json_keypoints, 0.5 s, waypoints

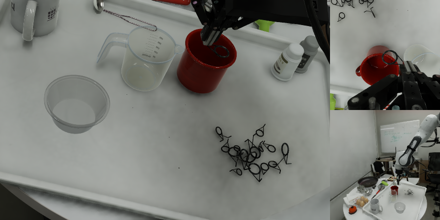R 526 53 164, 5 8 -100, -30 95 6, 1. Camera -93 177 705, 64 -11 -76, 14 -95 26
{"arm": {"points": [520.5, 43.5, 283.2, 529.6, 42.6, 163.1, 523.2, 62.9, 164.3]}}

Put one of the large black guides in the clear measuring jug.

{"arm": {"points": [540.9, 114.4, 283.0, 548.4, 116.7, 162.8, 542.6, 136.2, 164.6]}}
